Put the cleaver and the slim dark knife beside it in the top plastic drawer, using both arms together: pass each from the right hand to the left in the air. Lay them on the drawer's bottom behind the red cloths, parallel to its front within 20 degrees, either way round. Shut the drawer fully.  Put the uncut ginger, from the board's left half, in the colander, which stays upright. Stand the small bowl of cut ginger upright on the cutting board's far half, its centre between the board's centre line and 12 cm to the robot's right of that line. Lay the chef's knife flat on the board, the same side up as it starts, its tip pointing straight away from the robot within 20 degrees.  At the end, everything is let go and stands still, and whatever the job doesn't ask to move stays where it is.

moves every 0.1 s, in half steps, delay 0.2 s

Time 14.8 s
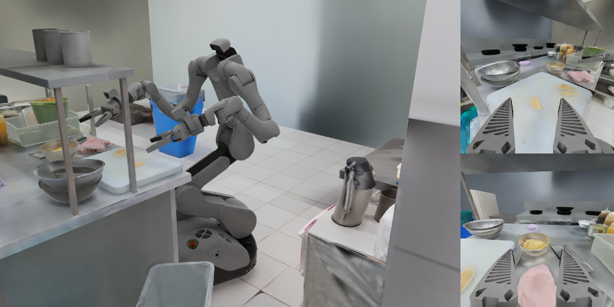C520 R329640725443532424420499560098e433654826 L416645657409542494493499600099e556640705 E500533

R501504464516484504495 L468532492501476507491
R497504458522480505500 L461538493502474508500
R499504452524478506500 L456542493503472511500
R493500453526478507500 L461540493503476511500
R493500453524478506500 L470540493502482508500
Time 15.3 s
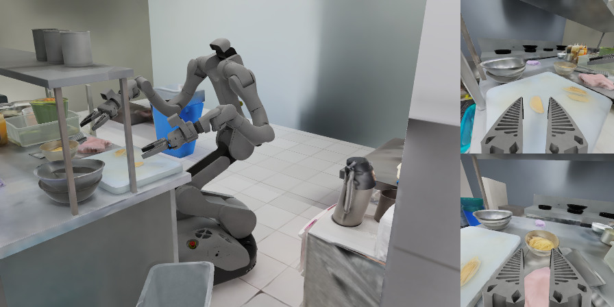C520 R332642715454542422412488545069e421648827 L408655656410537477474496596066e551648714 E500533

R488492476513488505500 L486526492503490504500e494510520
R489490478511488506500 L494518494
R500502466516484504500 L495518497
R494496469515486506500 L494520499
R491488484507494504500 L497512496
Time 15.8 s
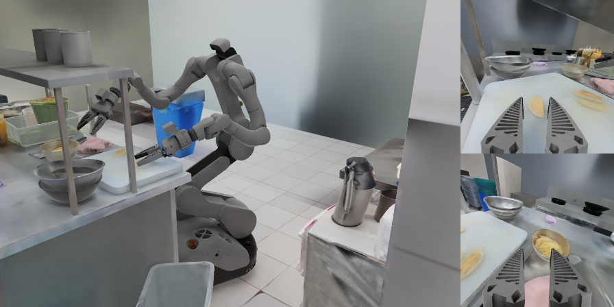C520 R332645706465554423406478527069e407637825 L403661655411534471467493594066e547653721 E500533

R491492486505494503500 L500508496
R498502483508492502500e475470500 L500506496
R494496486507494504500e476468498 L502506496
R489490492504496505500 L502506496
R495496488504496502500 L502508496
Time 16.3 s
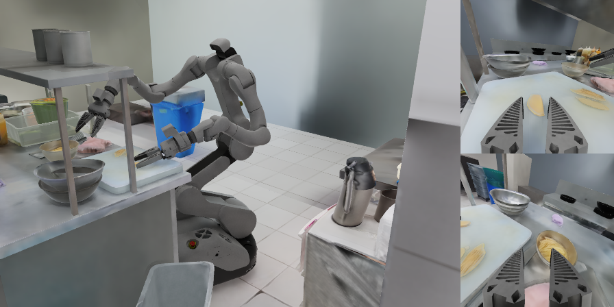C520 R332644701469559425405474519069e400628823 L402663655410534471467493594066e547653722 E500533

R498500490504496500500 L502508496
R501498489504496500500 L502508496
R501498489504494502500 L502508496
R500498487504494502500 L502508496
R497498494 L502508496
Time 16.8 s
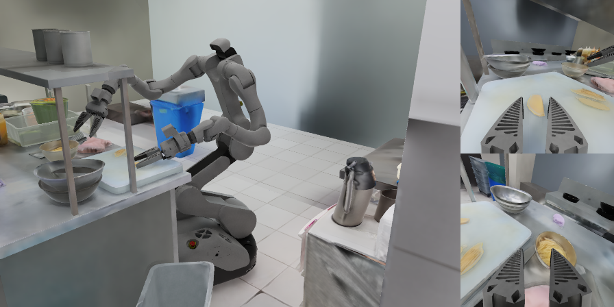C520 R332644699471561426405473514069e398625822 L402663655410534471467494594066e548653722 E500533

R497496496 L504508497
L504508497
L504508497
L502506496
L502506496
L504506497
L504506497
L502506496
L502508496
L504506497
L504506497
L502506496
L502506496501498498460
L504508497501498498460
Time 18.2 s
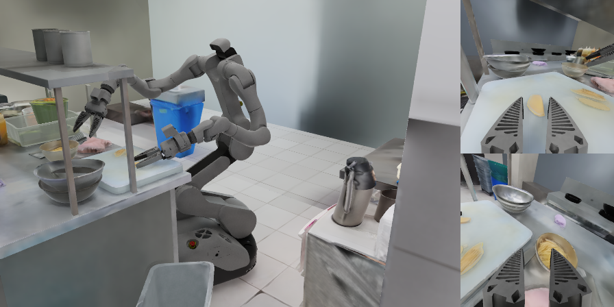C520 R332644698472562427405472513069e397623821 L402663655410533471467494594066e548653722 E500533

L498506508501500498460
L497506510500502500462
L498506508502502501462
L498506508503502499462
L499506506
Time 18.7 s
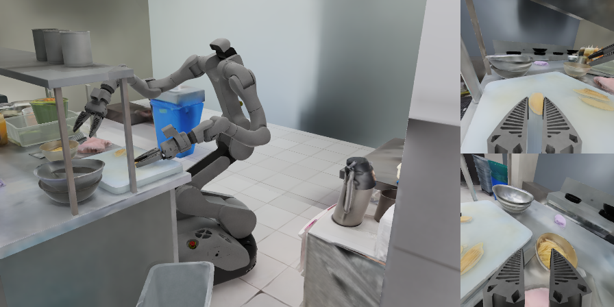C520 R332644698472562427405472513069e397623821 L403663653411533469466495594038e548653722 E500533

L499506506
L499506506
L499506506
L499506506
L499506506
L499506506
L499506506
L499506506
L499506506
L499506506
L499506506
L499506506
R497510494500500500470 L497494505
R492518485500500500470 L496482503
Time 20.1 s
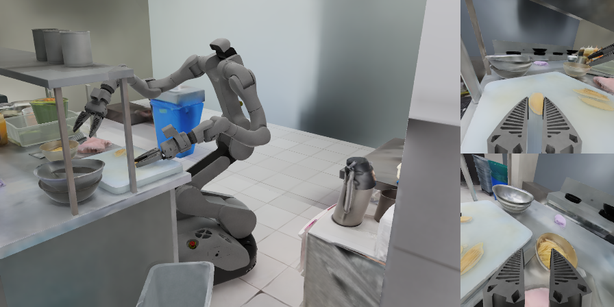C520 R332644698472562427405472513069e397623820 L403663653411533469466495594038e547653721 E500533

R487532473500500500488 L488460493
R483540464 L480436482499498502490
R485542465 L472428472497496501490
R487540466 L467430464
R488534471 L470438466497498501490
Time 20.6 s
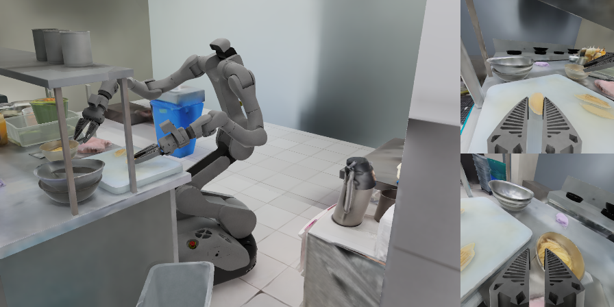C520 R329652692472562427405472512038e399624816 L401655650412536468464495593038e540653715 E500533

R491524479 L469446461498496499490
R491518484 L462450457498496499490
R492518485 L461448454498496499490
R494512490 L463448451498496499490e451468440
R497506494 L463446446498496499490e452464441
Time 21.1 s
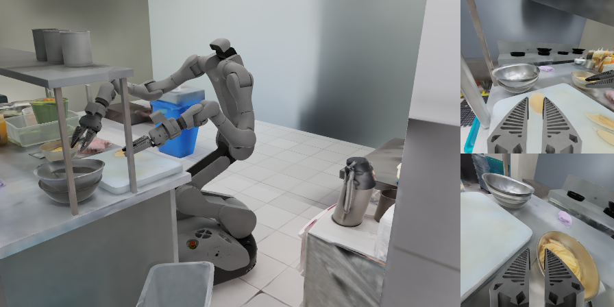C520 R327659686472562427405472512038e401624812 L393644639415538464460496592038e526650703 E500533

R496504495 L468452454498496499490
R496502498 L464456453499494497490
R496502500 L459460449500492496490
R496500500 L475466462
L473476465499496497490
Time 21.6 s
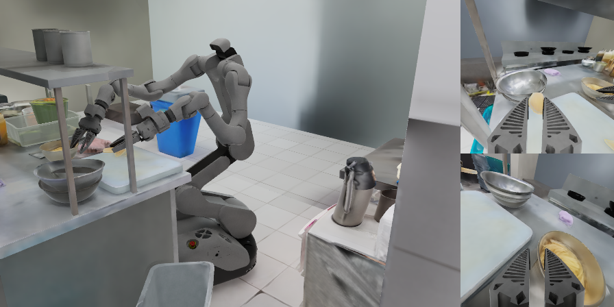C520 R327661685472562426405472512038e402624811 L384636627418541460455498589038e514642691 E500533

L459488462503494495490
L451484451504490493490
L450484449505490491490
L450490453507490490490
L450496453507490490490
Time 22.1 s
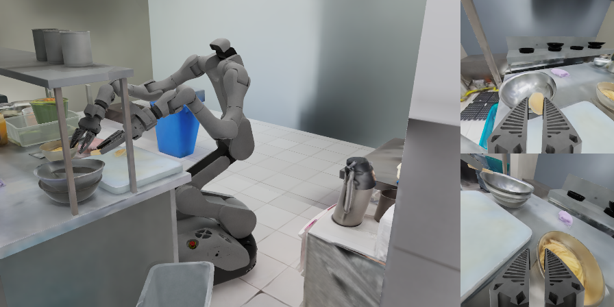C520 R326660685472562426405472513038e402624811 L375636617424548456449499586038e503630682 E500533

L451502460507490490490
L455502460506490492490
L458510469507492490490e450436483
L463514471507492490490e454432485
L472520472509492491490
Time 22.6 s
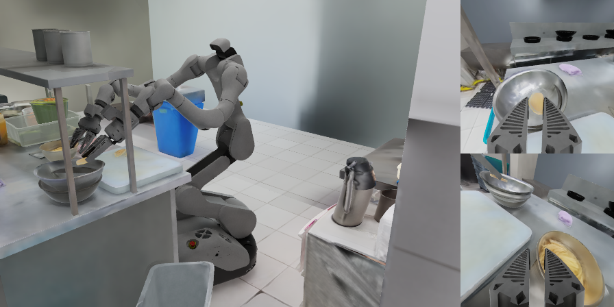C520 R326660685472562426405472513038e402624811 L363644607436561453441500581038e487615677 E500533

L474530481510494490490
L480534487509496491490
L484526492507498495490
L489524492506498494490
L491508495e488466496
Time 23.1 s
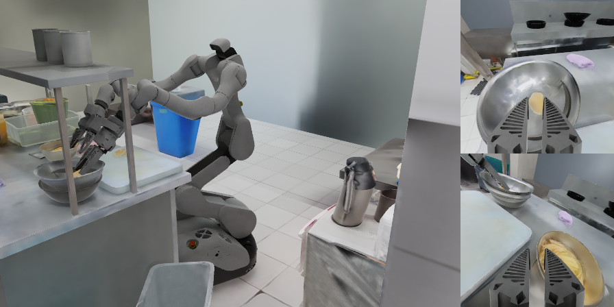C520 R326660685472562426405472513038e402624811 L360655604445571456438500578038e478602675 E500533

L491502495503498499490e491468495
L494508490503498499490
L491506495503498499490
L490504497503500499490
L490502497
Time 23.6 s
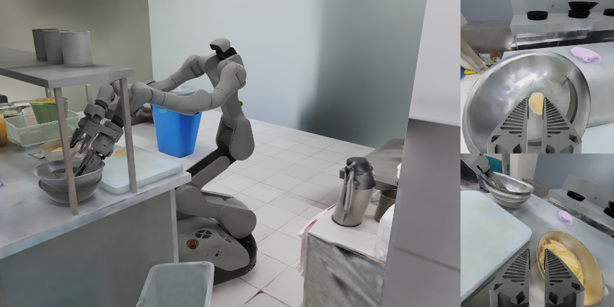C520 R326660685472562426405472513038e402624811 L359660603448574458437500578038e475596675 E500533

L493496496502500501490
L492498498e490474502
L492498498501498498490
L496496491
L490494497
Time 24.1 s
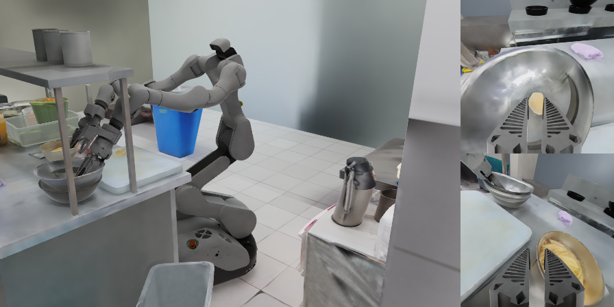C520 R326660685472562426405472513038e402624811 L359663603450576459437500577038e473592676 E500533

L492494498
L494494499e495490502
L494492499
L496488495
L494490499
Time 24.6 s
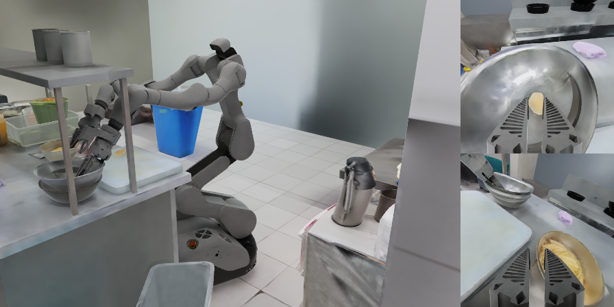C520 R326660685472562426405472513038e402624811 L358663602450576459436501577038e472590676 E500533

L493492501
L495494502
L496498503
hold
hold
